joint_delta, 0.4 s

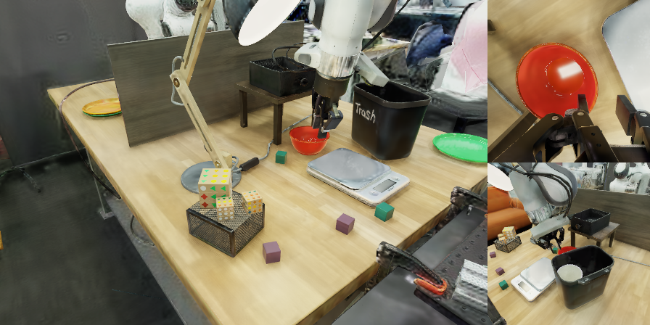R joints 27 37 -39 -112 -143 209 80, 519 -51 94, 23 -12 -97, -86 45 -26, 34. Camera 27 563 433, 70 -52 -49, -61 -79 -2

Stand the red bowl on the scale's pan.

R498503502504499503504501
